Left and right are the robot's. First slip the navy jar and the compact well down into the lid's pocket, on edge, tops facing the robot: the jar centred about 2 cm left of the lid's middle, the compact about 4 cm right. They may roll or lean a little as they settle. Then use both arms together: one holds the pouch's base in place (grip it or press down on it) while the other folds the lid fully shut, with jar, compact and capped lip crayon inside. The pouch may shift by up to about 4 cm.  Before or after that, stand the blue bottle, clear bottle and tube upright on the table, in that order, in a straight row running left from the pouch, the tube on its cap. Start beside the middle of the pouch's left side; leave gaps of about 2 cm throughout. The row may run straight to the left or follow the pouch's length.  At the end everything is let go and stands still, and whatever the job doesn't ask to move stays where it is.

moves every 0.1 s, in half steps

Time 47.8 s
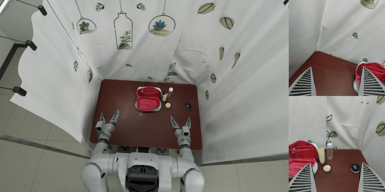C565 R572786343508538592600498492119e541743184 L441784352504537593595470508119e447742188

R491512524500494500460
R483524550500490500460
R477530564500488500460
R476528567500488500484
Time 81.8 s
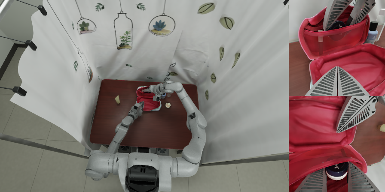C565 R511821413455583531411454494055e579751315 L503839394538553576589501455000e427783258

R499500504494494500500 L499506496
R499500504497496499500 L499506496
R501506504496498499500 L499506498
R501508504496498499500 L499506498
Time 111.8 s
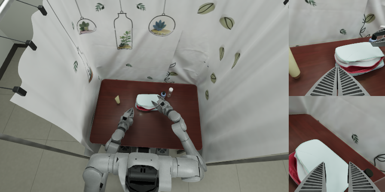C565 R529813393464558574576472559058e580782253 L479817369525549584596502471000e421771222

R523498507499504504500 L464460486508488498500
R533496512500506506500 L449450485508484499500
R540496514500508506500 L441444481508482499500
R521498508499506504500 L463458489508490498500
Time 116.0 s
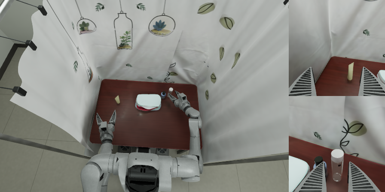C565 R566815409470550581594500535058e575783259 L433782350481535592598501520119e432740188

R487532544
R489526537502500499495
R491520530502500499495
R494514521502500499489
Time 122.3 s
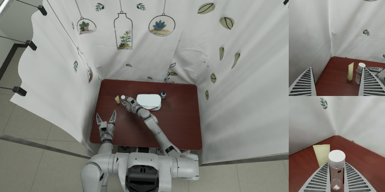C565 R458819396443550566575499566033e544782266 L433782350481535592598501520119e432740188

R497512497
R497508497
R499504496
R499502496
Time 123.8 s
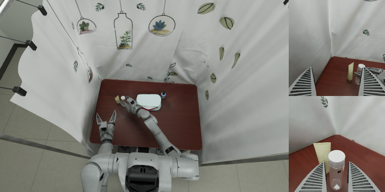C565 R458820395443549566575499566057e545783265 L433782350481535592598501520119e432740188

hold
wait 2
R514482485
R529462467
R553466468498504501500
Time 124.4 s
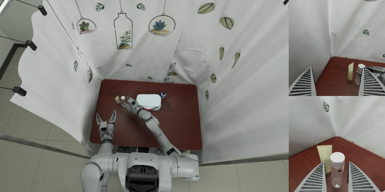C565 R461815392443549566576498566057e547783262 L433782350481535592598501520119e432740188

R568474476498510501500
R559482481498510501500
R563494492498510501495
R573502504498512501495
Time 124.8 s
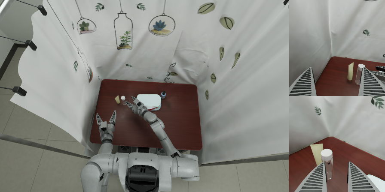C565 R474811390448548571580499560054e550784256 L433782350481535592598501520119e432740188

R570504502498510501492
R566506504498510501495
R569506505498510501500
R563506507496510501500
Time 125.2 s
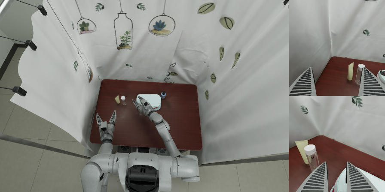C565 R489811393454548574585499553047e553785253 L433782350481535592598501520119e432740188

R563504507496510501500
R566504508498510501500
R563506505498510501500
R563504505498510501500
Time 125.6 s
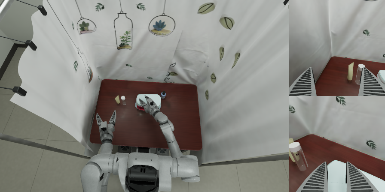C565 R502811395460549578589498546047e555785251 L433781350481535592598501520119e432740188

R567500505498512501500
R563502505498510501500
R564502502498510501500
R568500501498512501500
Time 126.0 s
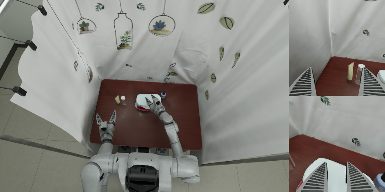C565 R517810397467549581592498539047e557785249 L433781350481535592598501520119e432740188

R563500500499510503500
R563500500499510503500
R566498502498510501500
R561496501498508501500
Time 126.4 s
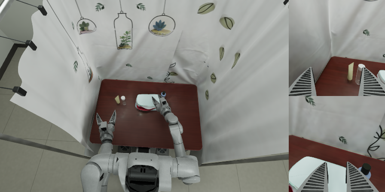C565 R531809398474549583595498532047e559785247 L433781350481535592598501520119e432740188

R563500500499508503500
R561502501499510503500
R553500502501508502500
R534500501501506502500
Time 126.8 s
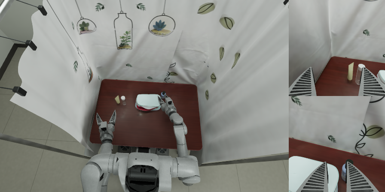C565 R543809398479549585597498526047e560785247 L433781350481535592598501520119e432740188

R525504505499506503500
R526506508499506503500
R525506511498506501500
R518502511
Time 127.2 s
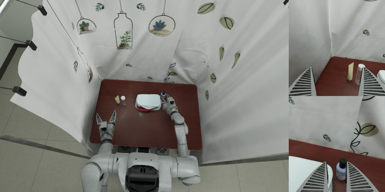C565 R547810400482549585598498522047e560785247 L433781350481535592598501520119e432740188

R516502510501504502500
R515502508
R511500507501504502500
R510502505
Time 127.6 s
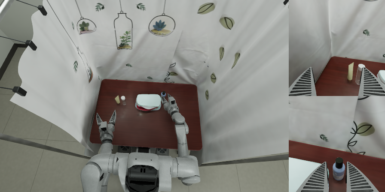C565 R550811401484549586598498520047e559785248 L433781350481535592598501520119e432740188

R508500506499504503500
R511500507
R508500506
R505500503
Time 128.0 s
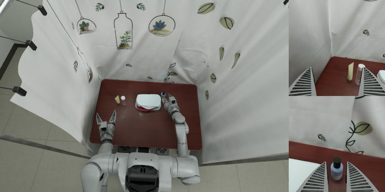C565 R552812401485550586598499518047e559785248 L433781350481535592598501520119e432740188

hold
hold
hold
hold
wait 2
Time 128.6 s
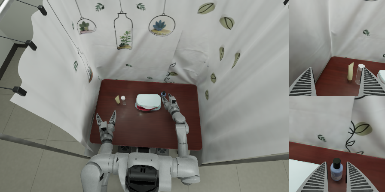C565 R552811402485549586598499518047e559785249 L433781350481535592598501520119e432740188

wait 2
R498516520
R493532538
R488534546
R490530545
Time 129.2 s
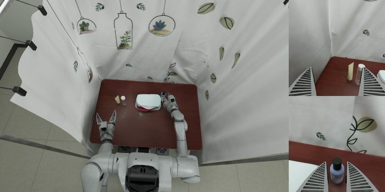C565 R550818408484550585598500518047e558785253 L433781350481535592598501520119e432740188

R493524538503502497495
R496518533503502497495
R497512522502500499489
R499506515502500499489
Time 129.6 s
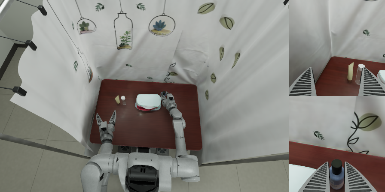C565 R550822413485550586598500518034e557785257 L433781350481535592598501520119e432740188

R499500509501500497489
R497498505501500497489
R501492502499500498489
R503488503499500498489
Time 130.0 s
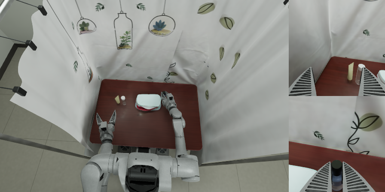C565 R550822413485550585598499518026e557785258 L433781350481535592598501520119e432740188

R504458505502500499495
R506432506502500499495
R506408506502500499495
R499394504502500499505
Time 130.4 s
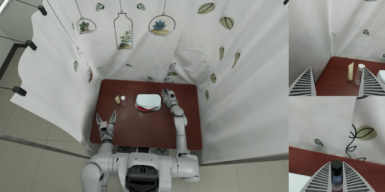C565 R550809414485550585598499518026e558784262 L433781350481535592598501520119e432740188

R499430504
R499470504
R501496502
R500496500
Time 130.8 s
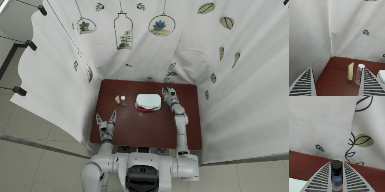C565 R550803414485549586598499518026e558784265 L433781350481535592598501520119e432740188

hold
hold
hold
hold
R473488494500492500500
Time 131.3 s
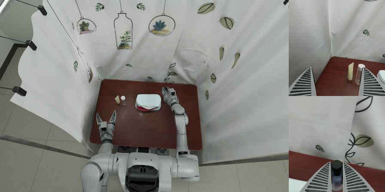C565 R550802414485549586598499518026e558784265 L433781350481535592598501520119e432740188

R444478489503486501500
R442478490503486501500
R439484488502488499500
R432488486502488499500
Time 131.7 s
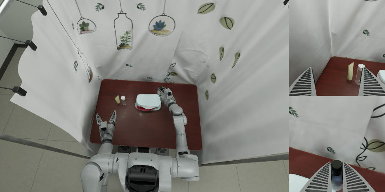C565 R538799412476548585596499527026e559784264 L433781350481535592598501520119e432740188

R431488487502488499500
R433490488502488499500
R431490487503488501500
R433492488503490501500
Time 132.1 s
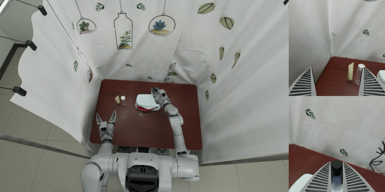C565 R523797409469547583593500536026e557784264 L433781350481535592598501520119e432740188

R429492488503488501500
R431494487502488499500
R434492490502490499500
R434496490502490499500
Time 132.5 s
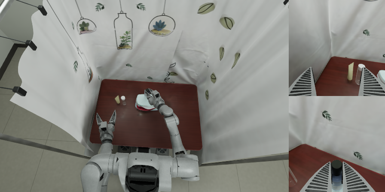C565 R508796405461546580590501544026e555784263 L433781350481535592598501520119e432740188

R433500488502490499500
R436502489502490499500
R437506489502490499500
R435510488502490499500
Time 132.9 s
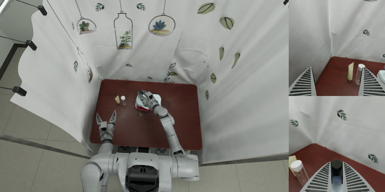C565 R494798402454546576586501551026e553784263 L433781350481535592598501520119e432740188

R437512487500490500500
R441520486500490500500
R441526486502488499500
R443532485501488497500
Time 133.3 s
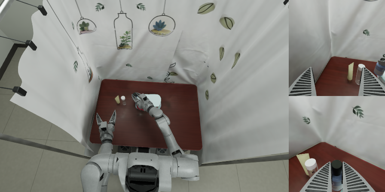C565 R481803398448546572582502558026e552784263 L433781350481535592598501520119e432740188

R451544485501488496500
R458548488501490496500
R470546491499490496500
R482540495499492496500
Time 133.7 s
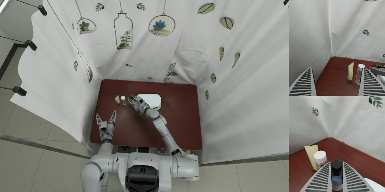C565 R474812395444548568577501563026e553784262 L433781350481535592598501520119e432740188

R491536499501494496500
R493532498501496496500
R496526501501496496500
R497516503
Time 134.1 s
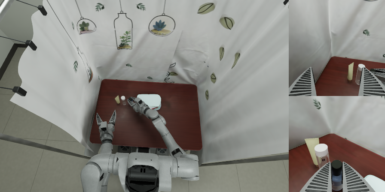C565 R472818394443549566575500566026e554784263 L433781350481535592598501520119e432740188

R499512503
R498512501
R500512500
R500514500
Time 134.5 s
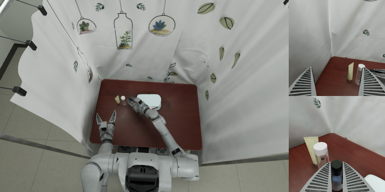C565 R472819395443549566575500566026e554784263 L433781350481535592598501520119e432740188

R500516500
R499516498
R501514497
R501510497
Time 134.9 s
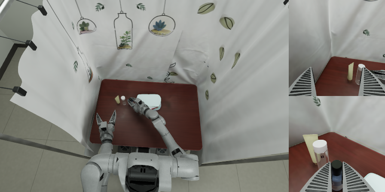C565 R472821395443549566575500566026e554784263 L433781350481535592598501520119e432740188

R499506498
R499504498
R499504498
hold
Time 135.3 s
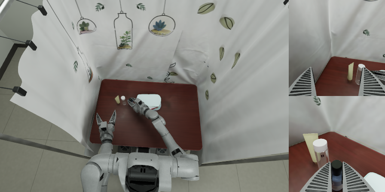C565 R472822395443549566575499566026e554784263 L433781350481535592598501520119e432740188

hold
hold
hold
R500500500500500500526
R500500500500500500526
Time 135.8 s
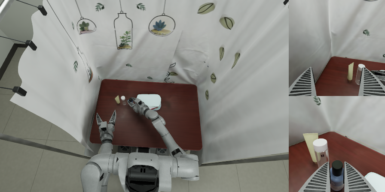C565 R472822395443549566575499566041e554784262 L433781350481535592598501520119e432740188

R500502500500500500517
hold
hold
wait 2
R513484487
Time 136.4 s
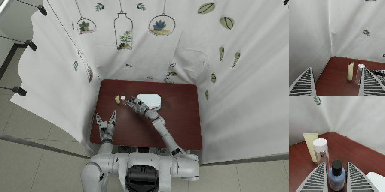C565 R472821394443549566575499566051e555784262 L433781350481535592598501520119e432740188

R524470475
R540452462
R545438450
R534418455
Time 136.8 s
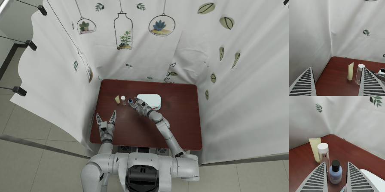C565 R480810388444549566575498566051e559785258 L433781350481535592598501520119e432740188

R524404465
R511438484
R503474497
R498494501
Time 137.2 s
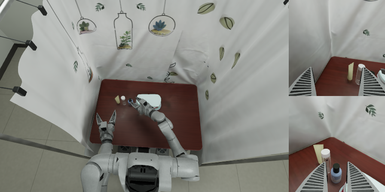C565 R482801384444549566575498566051e560785259 L433781350481535592598501520119e432740188

R498496501
R498496501
R497496499
hold
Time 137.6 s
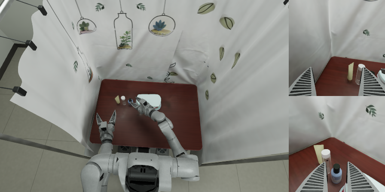C565 R482801384443549566575499566051e560785259 L433781350481535592598501520119e432740188

hold
hold
hold
hold
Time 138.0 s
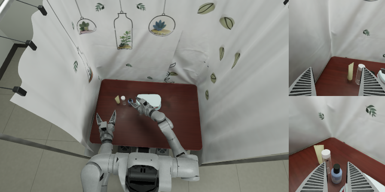C565 R482800384443549566575499566051e560785259 L433781350481535592598501520119e432740188

hold
hold
hold
hold
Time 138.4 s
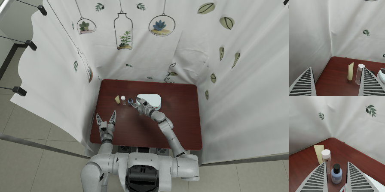C565 R482800384443549566575499566051e560785259 L433781350481535592598501520119e432740188

hold
hold
hold
hold
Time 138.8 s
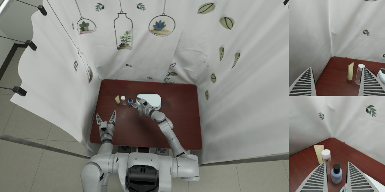C565 R482800384443549566575499566051e560785259 L433781350481535592598501520119e432740188

done
